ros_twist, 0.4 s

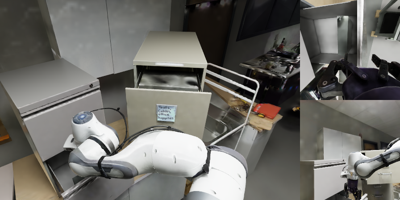R 460 163 389, 18 1 -98, -98 -8 -18, 79. Camera -144 264 1116, 69 -49 -54, -58 -82 0

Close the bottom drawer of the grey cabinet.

twist: {linear: {x: -0.094, y: 0.018, z: -0.071}, angular: {x: 0.00, y: -0.19, z: -0.03}}
gripper: {position: 0.079}
